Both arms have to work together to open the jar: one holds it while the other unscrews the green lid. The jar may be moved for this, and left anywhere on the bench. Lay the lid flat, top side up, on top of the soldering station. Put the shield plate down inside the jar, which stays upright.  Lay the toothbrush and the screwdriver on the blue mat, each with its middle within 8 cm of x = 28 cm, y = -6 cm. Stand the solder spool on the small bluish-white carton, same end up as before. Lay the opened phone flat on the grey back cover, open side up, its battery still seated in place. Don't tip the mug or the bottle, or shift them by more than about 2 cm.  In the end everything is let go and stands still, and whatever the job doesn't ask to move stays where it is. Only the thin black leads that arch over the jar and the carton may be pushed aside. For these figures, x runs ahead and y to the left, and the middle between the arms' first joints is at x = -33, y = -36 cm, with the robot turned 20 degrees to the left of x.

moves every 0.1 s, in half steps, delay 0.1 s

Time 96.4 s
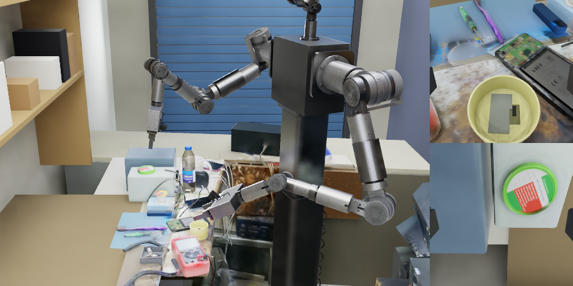C520 R437674733485599500501501400079e489646782 L488704643419550529534500594080e626677593

L512474496
L512474496
L510478495
L510478495e502486477
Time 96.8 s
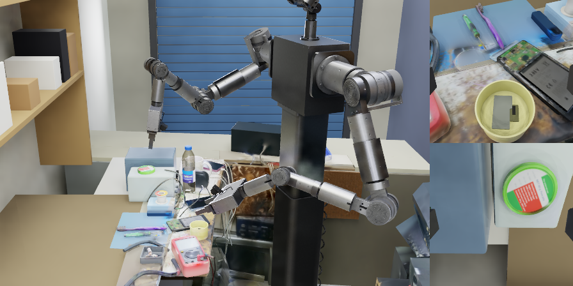C520 R437674733485599500501501400079e489646782 L490698642418550529534501594080e626675591

L510476495e502484473
L510474495
L510474495
L510478495
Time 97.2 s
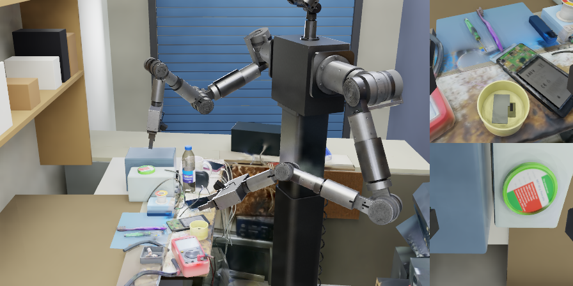C520 R437674733485599500501501400079e489646782 L493694641419551529534501594080e627673587

L505488498
hold
hold
hold
